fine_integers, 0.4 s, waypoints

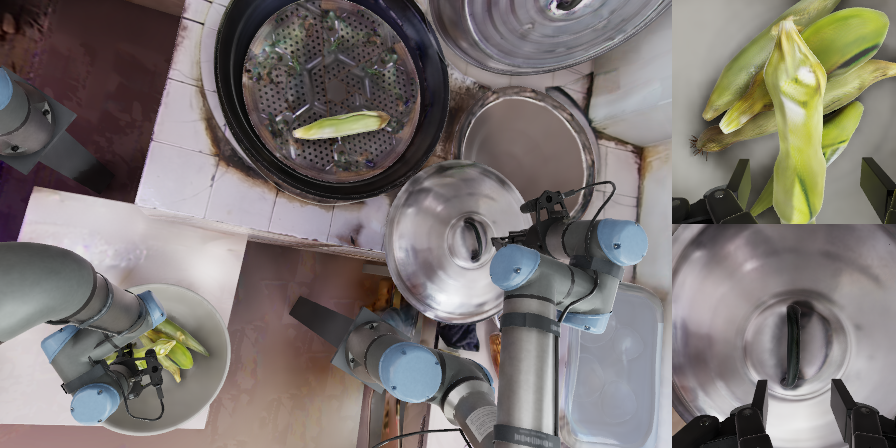R 371 -526 216, 7 -2 -100, 77 -63 7, 45. L -340 -9 -197, 9 -8 -99, -67 -74 0, 75. Camera -23 27 1030, 22 -23 -95, 52 -79 31
37137,-52644,21587,27897,13285,820,4459,-34005,-883,-19721,28867,-11037,1769,7472

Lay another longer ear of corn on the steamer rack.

37141,-52641,21592,27890,13287,810,4421,-33456,-1143,-24411,28875,-11074,1785,7429
